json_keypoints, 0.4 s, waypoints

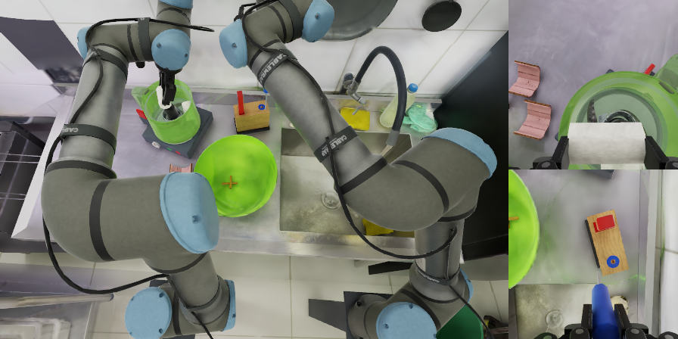R 650 50 556, -1 2 -100, 100 -1 -1, 22. L 599 360 512, -15 35 -93, 95 32 -3, 65. Camera 62 56 1223, 39 2 -92, 6 -100 0
{"right": {"points": [651.5, 47.2, 676.2, 629.3, 50.3, 556.5, 671.2, 50.0, 556.0]}, "left": {"points": [616.9, 318.3, 623.0, 639.1, 373.4, 510.5, 559.0, 346.4, 513.3]}}

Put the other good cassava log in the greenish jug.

{"right": {"points": [681.3, 63.2, 663.2, 670.1, 64.8, 543.3, 690.2, 64.6, 543.1]}, "left": {"points": [636.0, 352.3, 605.6, 637.3, 409.4, 497.7, 595.7, 392.8, 497.7]}}
